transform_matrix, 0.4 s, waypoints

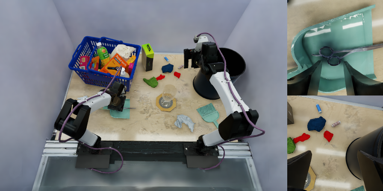R 439 -245 280, 85 6 -52, 13 -99 10, 89. L 246 197 23, 31 -6 -95, -22 -98 -1, 42. Camera -173 47 961, 49 -2 -87, 1 -100 2
right matrix: 0.504 0.131 0.853 0.439 0.157 -0.986 0.059 -0.245 0.849 0.105 -0.518 0.280; gripper: 0.089
left matrix: 0.925 -0.219 0.311 0.246 -0.210 -0.976 -0.063 0.197 0.317 -0.007 -0.948 0.023; gripper: 0.042

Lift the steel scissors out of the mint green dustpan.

right matrix: 0.504 0.131 0.854 0.439 0.157 -0.986 0.059 -0.245 0.849 0.105 -0.518 0.281
left matrix: 0.918 -0.234 0.321 0.250 -0.224 -0.972 -0.069 0.193 0.328 -0.009 -0.944 0.019; gripper: 0.041
